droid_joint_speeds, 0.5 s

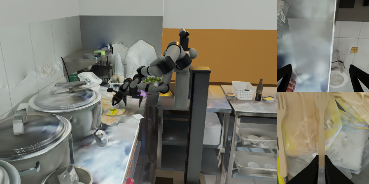R joints 10 -19 -1 -107 -22 70 0, 529 -128 25, 54 -5 -84, -10 -100 0, 9. L joints -54 74 -74 -141 -7 58 -58, 307 196 168, 1 2 -100, -100 -4 -1, 89. Camera 19 1730 833, 15 -93 -34, -99 -16 0

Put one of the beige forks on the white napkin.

[0.01, 0.01, -0.04, -0.11, -0.02, 0.11, -0.01, 0.94, 0.00, 0.00, 0.00, 0.00, 0.00, 0.00, 0.00, 0.01]
